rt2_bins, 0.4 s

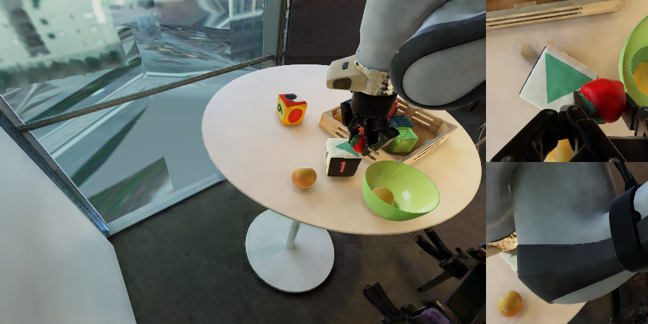R 512 -18 129, -3 -21 -98, -99 17 0, 42. Camera 316 441 499, 58 -38 -72, -55 -83 0

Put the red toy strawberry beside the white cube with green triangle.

0 163 138 128 128 128 128 248
